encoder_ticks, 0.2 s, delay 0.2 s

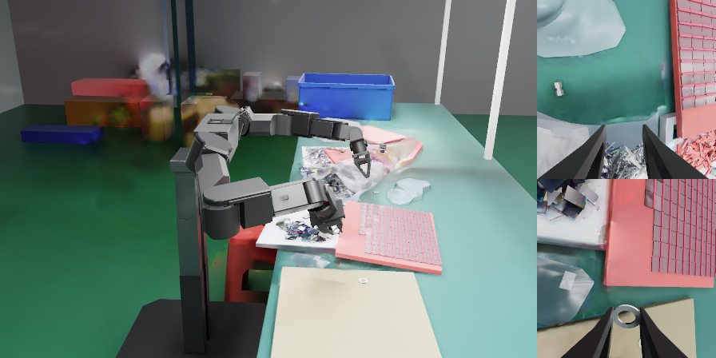R joints -66 74 65 -103 -50 53 37, 512 -306 126, 38 42 -82, 92 -8 38, 25. L joints 74 -50 -75 83 101 20 -64, 661 267 102, 28 -38 -88, -17 -92 35, 34. Torso joints 120. Base. Camera 417 -1745 811, -7 94 -34, 100 8 0
1293,2891,2788,872,1474,2649,2470,25,2890,1475,1199,2990,3192,2271,1321,34,120,0,0,2048

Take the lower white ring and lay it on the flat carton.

1249,2871,2841,957,1371,2698,2656,20,2943,1552,1123,2857,3129,2296,1206,34,120,0,0,2048
